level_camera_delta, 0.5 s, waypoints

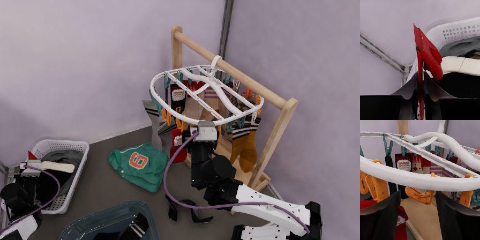R 52 563 474, 0 -20 98, 100 0 0, 50. L -624 825 477, -33 3 94, 83 49 27, 5. Camera 1013, -1 74 67, 100 1 0

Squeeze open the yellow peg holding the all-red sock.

R500500500500500500501 L525552518455506525495
